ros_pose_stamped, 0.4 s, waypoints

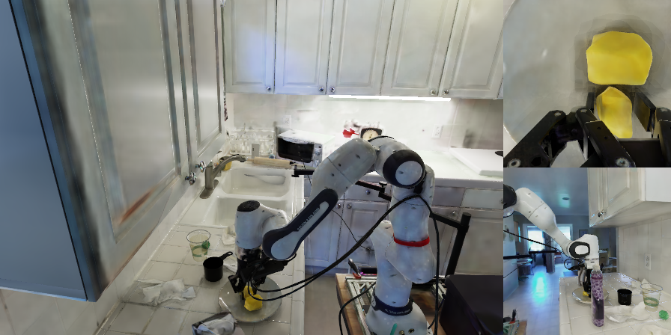R 502 25 26, 0 0 -100, 89 45 0, 39. Camera 473 861 820, 2 -93 -37, -100 -2 0
pose: {position: {x: 0.5018, y: 0.0253, z: 0.0257}, orientation: {x: 0.524, y: 0.852, z: -0.001, w: 0.002}}
gripper: {position: 0.0395}

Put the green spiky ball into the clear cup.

pose: {position: {x: 0.5071, y: 0.0162, z: 0.0831}, orientation: {x: 0.505, y: 0.863, z: 0.003, w: 0.006}}
gripper: {position: 0.0402}
